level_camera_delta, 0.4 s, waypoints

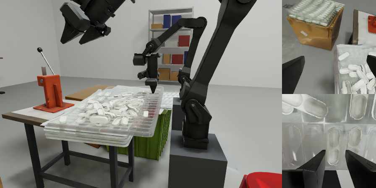R 72 220 917, 6 99 11, 18 -12 98, 27. L -192 -29 496, -74 66 14, 18 -2 98, 86. Camera 339, 0 25 97, 100 0 0

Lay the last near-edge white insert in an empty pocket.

R492471461498473499511 L500500500
